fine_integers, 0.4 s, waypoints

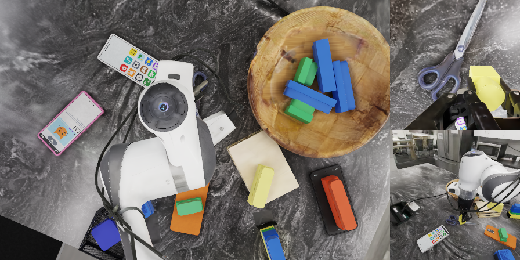R 526 249 94, 3 -1 -100, -79 61 -4, 31. Camera 499 204 972, -1 -1 -100, 25 -97 0
52610,24864,9448,-13792,27958,-431,3141

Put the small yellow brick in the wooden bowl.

61300,12661,14752,-11078,29387,114,19
